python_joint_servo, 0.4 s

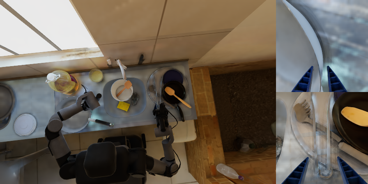R joints 26 -46 -32 -136 -48 65 -76, 332 -428 165, 70 -6 -72, -8 -100 1, 54. L joints -105 42 -96 -85 102 92 12, 366 163 166, -11 38 -92, 23 -89 -40, 25. Camera 280 -240 1453, 14 -2 -99, -10 -99 0
right.servo_j([0.447, -0.804, -0.566, -2.378, -0.843, 1.127, -1.320])
right.gripper.move(0.054)
left.servo_j([-1.835, 0.729, -1.668, -1.487, 1.786, 1.599, 0.209])
left.gripper.move(0.025)

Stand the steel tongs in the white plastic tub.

right.servo_j([0.407, -0.817, -0.487, -2.309, -0.802, 1.085, -1.316])
right.gripper.move(0.000)
left.servo_j([-1.946, 0.803, -1.620, -1.504, 1.883, 1.654, 0.213])
left.gripper.move(0.040)
